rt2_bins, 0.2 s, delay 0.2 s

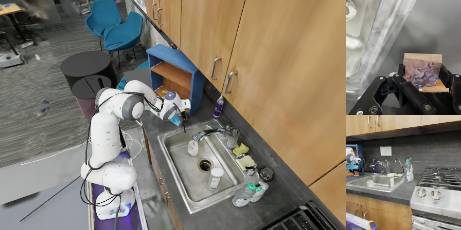R 374 -537 169, 20 -37 -91, 88 48 0, 59. Camera -446 -138 1160, 64 -25 -73, -36 -93 0

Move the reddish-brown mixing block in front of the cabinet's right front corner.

0 129 126 122 128 128 127 197
